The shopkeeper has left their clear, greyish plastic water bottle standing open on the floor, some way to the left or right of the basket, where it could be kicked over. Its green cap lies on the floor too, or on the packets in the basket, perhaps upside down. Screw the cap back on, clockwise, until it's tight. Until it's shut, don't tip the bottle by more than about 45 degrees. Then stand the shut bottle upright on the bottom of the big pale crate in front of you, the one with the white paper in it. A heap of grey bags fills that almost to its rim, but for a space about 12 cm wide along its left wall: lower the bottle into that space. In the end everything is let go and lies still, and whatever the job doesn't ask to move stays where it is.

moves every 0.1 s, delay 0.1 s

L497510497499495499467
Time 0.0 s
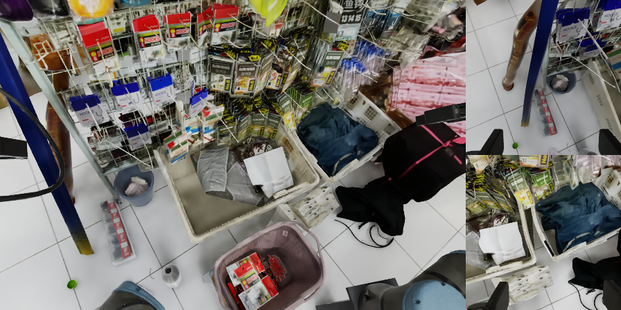C559 R623613345490588546598501520087 L403615308492589545598500518088

L493521495499489497467
L487540490498480495469
L483550488498475493485
L479563484497469492500
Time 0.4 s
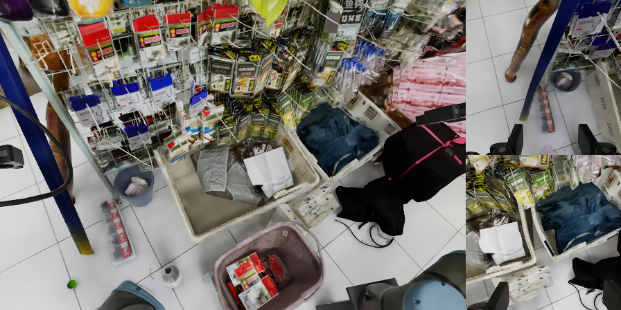C559 R623613345490588546598501520087 L400624306489590542594496534055

L477567483497466491500
L477572481497463491500
L477571482497463490500
L477572482496464490500
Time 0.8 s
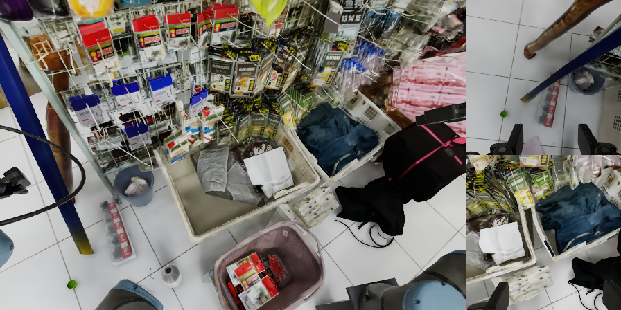C559 R623613345490588546598501520087 L392649299483593533570489570055

L476572482496464490500
L477572481496464491500
L477572481497463491500
L477572482497464490500
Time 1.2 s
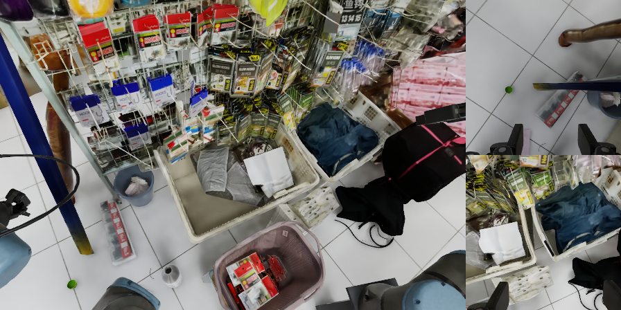C559 R623613345490588546598501520087 L384675293482596520531486594055

L477573482496464490500
L478574482496464490500
L479575482496465491500
L480576483497468491500
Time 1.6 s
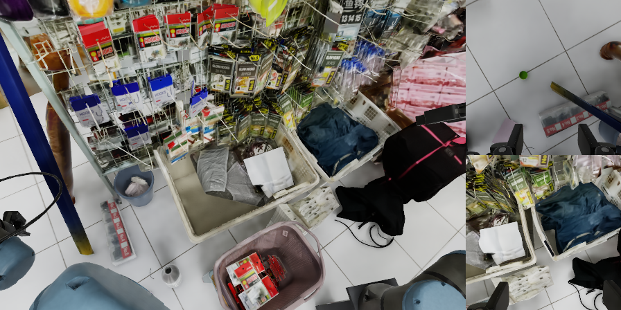C559 R623613345490588546598501520087 L376701286488599508484490598055

L482577485497471492500
L485579487498475493500
L487580489498478495500
L490580492498483496500
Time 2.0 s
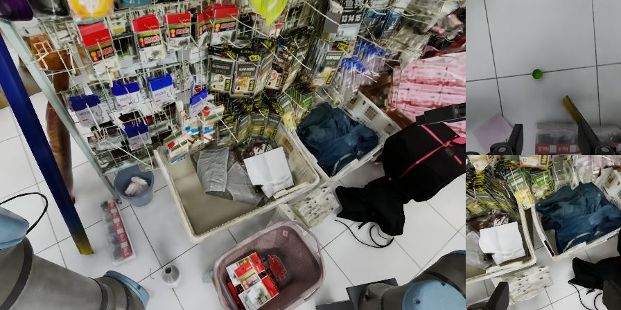C559 R623613345490588546598501520087 L369729281495600502450496587055

L492580493498486496500
L494580496499491497500
L496580496500494498500
L499571499
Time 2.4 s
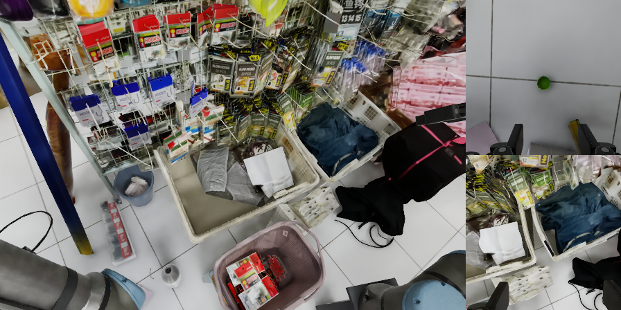C559 R623613345490588546598501520087 L367758279500600500437500578055

L500563499
L500548500
L500541500
L500526500
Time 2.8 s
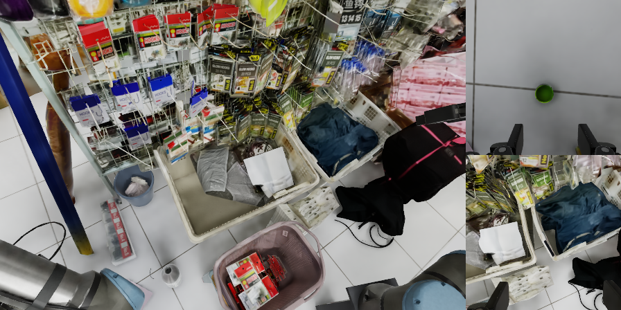C559 R623613345490588546598501520087 L367780278500600500436500577055

L500518500
L499507501
L499503501
hold
